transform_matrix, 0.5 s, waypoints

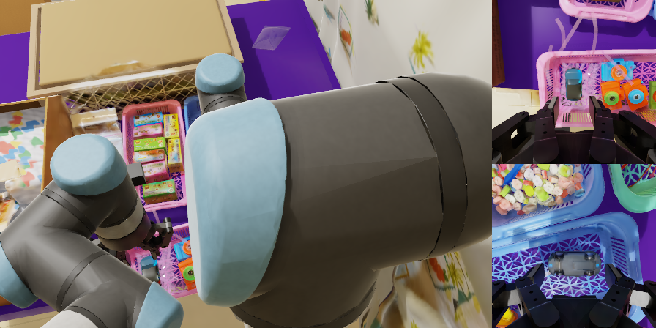R 482 -9 26, 0 0 -100, -99 17 0, 74. L 281 151 106, 0 0 -100, 18 -98 0, 37. Camera -2 -3 806, 54 -5 -84, -10 -99 0
right matrix: -0.172 -0.985 -0.002 0.482 -0.985 0.172 0.001 -0.009 -0.001 0.002 -1.000 0.026; gripper: 0.074
left matrix: 0.984 0.177 -0.001 0.281 0.177 -0.984 0.000 0.151 -0.001 0.000 -1.000 0.106; gripper: 0.037

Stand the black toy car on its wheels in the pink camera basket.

right matrix: -0.133 -0.991 0.000 0.472 -0.991 0.133 0.001 -0.013 -0.001 0.000 -1.000 0.071
left matrix: 0.984 0.178 0.006 0.281 0.178 -0.984 0.003 0.151 0.007 -0.002 -1.000 0.106
